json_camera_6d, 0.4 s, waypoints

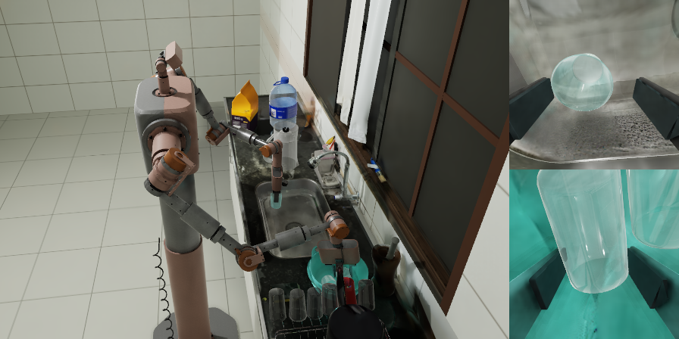R 339 398 1720, 24 79 56, -95 7 31, 56. L 106 126 2235, 0 82 57, -1 57 -82, 78. Camera 1445, 0 -83 -56
{"right": {"position": [0.339, 0.398, 1.720], "rotation": [-0.211, 0.604, -0.769, -0.947, 0.068, 0.313], "gripper": 0.056}, "left": {"position": [0.106, 0.126, 2.235], "rotation": [1.000, 0.007, -0.006, -0.009, 0.565, -0.825], "gripper": 0.078}}

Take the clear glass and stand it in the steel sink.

{"right": {"position": [0.338, 0.303, 1.681], "rotation": [-0.209, 0.609, -0.765, -0.946, 0.072, 0.316], "gripper": 0.050}, "left": {"position": [0.170, 0.088, 2.128], "rotation": [0.982, -0.037, -0.185, -0.176, 0.172, -0.969], "gripper": 0.078}}
